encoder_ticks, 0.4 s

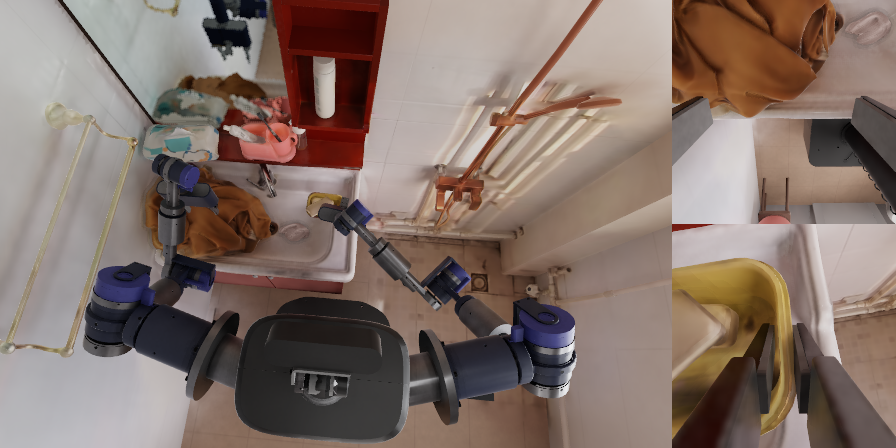R joints 131 -99 -123 -70 -7 85 59, 502 -3 -103, 53 2 -85, -12 -99 -10, 10. L joints 59 83 -92 -110 -12 141 -20, 402 468 23, -2 -1 -100, 1 -100 1, 90. Camera -16 -10 1198, 33 2 -94, 9 -100 1
3533,921,643,1255,1966,3016,2715,10,2722,2992,998,802,1909,3648,1822,90

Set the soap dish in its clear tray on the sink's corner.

3553,917,649,1314,1971,2974,2718,7,2718,2991,998,803,1909,3650,1822,90
